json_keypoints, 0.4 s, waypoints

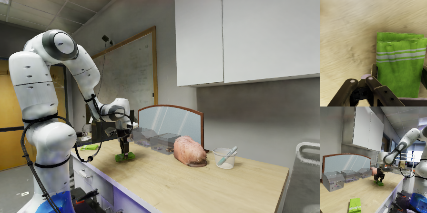R 386 98 23, 2 0 -100, 35 94 1, 64. Camera -133 -703 352, 72 69 -4, 69 -72 -3
{"arm": {"points": [384.1, 98.3, 142.8, 371.7, 59.0, 22.5, 401.1, 137.8, 23.2]}}

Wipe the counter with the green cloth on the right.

{"arm": {"points": [409.0, 187.1, 137.8, 392.1, 152.4, 18.3, 423.6, 219.2, 17.3]}}
